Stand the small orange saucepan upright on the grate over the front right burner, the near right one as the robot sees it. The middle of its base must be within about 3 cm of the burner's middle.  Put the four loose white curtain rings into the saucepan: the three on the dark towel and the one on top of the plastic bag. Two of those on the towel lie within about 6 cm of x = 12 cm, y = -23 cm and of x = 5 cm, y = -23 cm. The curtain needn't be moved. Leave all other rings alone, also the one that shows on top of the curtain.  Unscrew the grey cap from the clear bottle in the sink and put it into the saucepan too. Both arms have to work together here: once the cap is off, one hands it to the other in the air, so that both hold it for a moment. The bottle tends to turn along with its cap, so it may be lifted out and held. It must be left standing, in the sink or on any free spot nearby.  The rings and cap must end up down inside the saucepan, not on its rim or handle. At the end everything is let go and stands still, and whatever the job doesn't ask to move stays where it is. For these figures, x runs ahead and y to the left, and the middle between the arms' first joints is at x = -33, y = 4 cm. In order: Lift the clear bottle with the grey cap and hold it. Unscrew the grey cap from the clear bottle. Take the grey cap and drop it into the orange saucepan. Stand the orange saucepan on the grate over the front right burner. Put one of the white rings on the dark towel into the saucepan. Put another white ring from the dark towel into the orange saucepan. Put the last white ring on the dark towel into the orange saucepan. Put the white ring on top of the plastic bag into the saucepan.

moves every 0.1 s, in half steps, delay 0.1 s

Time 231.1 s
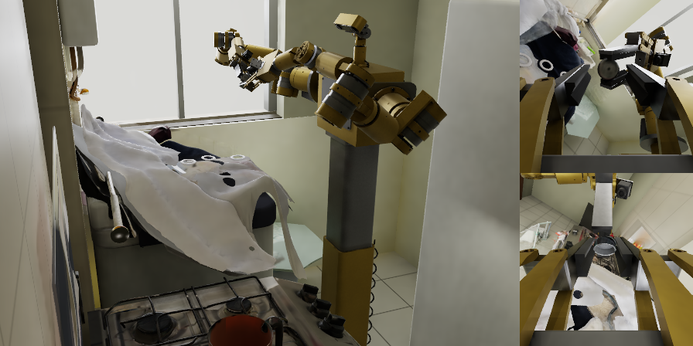C520 R486578707510524404422441477027e459581859 L487579707453533582540426553049e559556568

L524466458500500500515
L532446441502500501510
L535440434
L521458461
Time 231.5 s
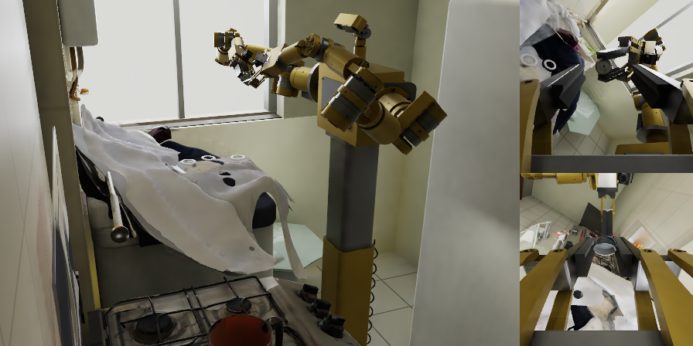C520 R486578707510524404422441477027e459581859 L492572698454534582541426554063e563558563

L504482489
hold
hold
L483506481497496501500e500510494
L440528427493486502500e504532478
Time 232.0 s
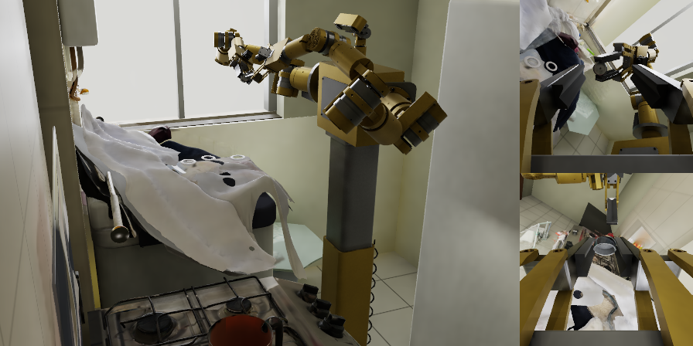C520 R486578707510524404422441477027e459581859 L493568694453533582541426554063e566560559

L389564351489472500500e511562457
L352612269481458493500e523590442
L347666191473446486500e539608435
L415612301485466488500e530568460
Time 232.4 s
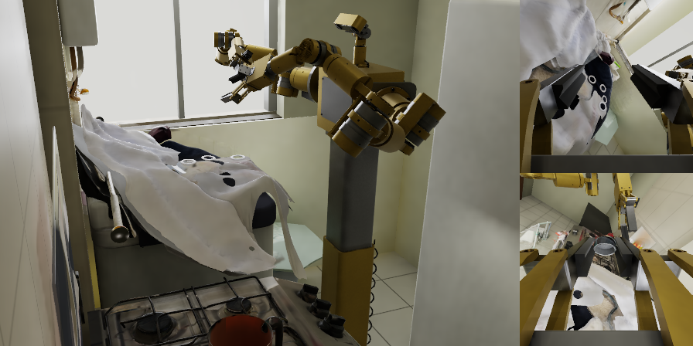C520 R486578707510524404422441477027e459581859 L470585658436543564526434571063e569571552

L448648264480462480500e542572460
L467610324481472487500e531550473
L497666246477460475500e555566465
L506624310479472482500e541546477
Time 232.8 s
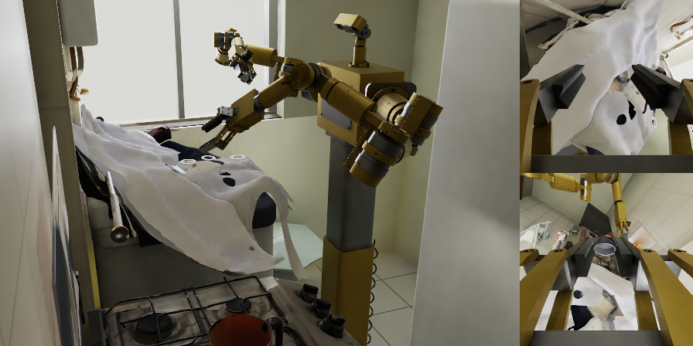C520 R486578707510524404422441477027e459581859 L458612612429559538500445584063e577585544

L554672241476460468500e563558472
L549624314479474475500e545538482
L607658260477464464500e567546480
L583608332482476474500e547530487
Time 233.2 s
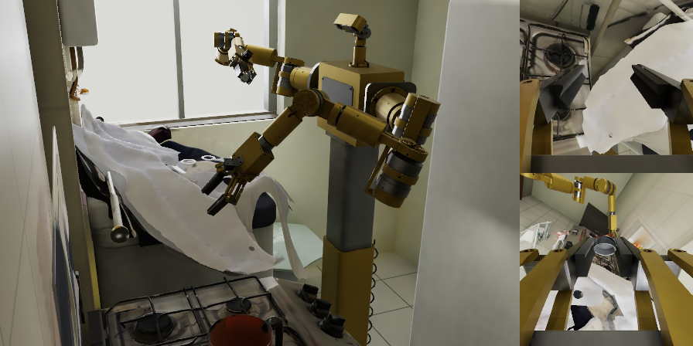C520 R486578707510524404422441477027e459581859 L468641566436576510471464588063e587595539

L640630298479468465500e564534487
L700640258470464453500e579532488
L642592345484476469500e556520493
L616558398489482477500e542512496
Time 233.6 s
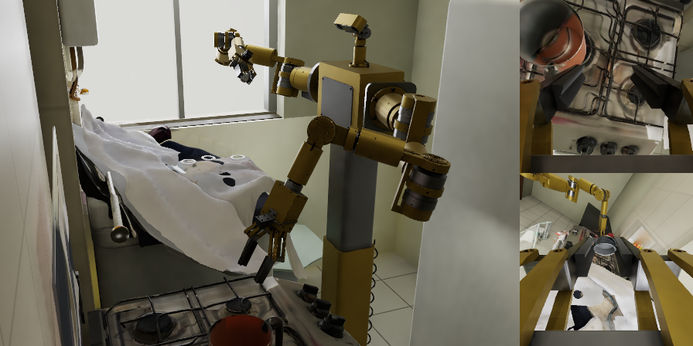C520 R486578707510524404422441477027e459581859 L497666524459590484446490583063e600601537

L603544416490486479500e533508497
L560524454496492488500e518504498
L512504490
hold
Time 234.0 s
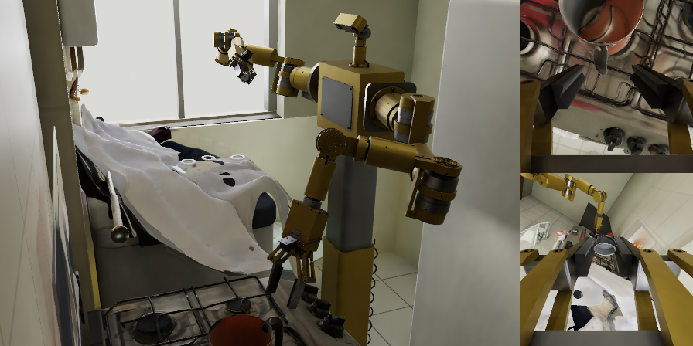C520 R486578707510524404422441477027e459581859 L512673512470593477439500579063e605603536

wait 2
L497506497497498501500e500500500
L489520483496498505500e506502500
L483538470493498508500e515506501
L483554464490498509500e519506501
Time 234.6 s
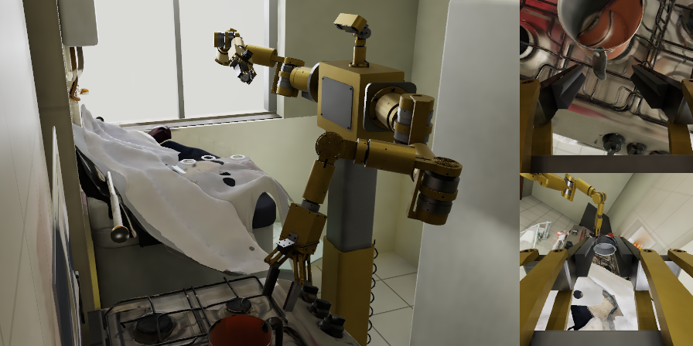C520 R486578707510524404422441477027e459581859 L509675509467591475438500579063e606603536

L486564467490500509500e522506499
L491564473491502507500e523504500
L498562482492506505500e521502501
L501550492494506504500e519500501
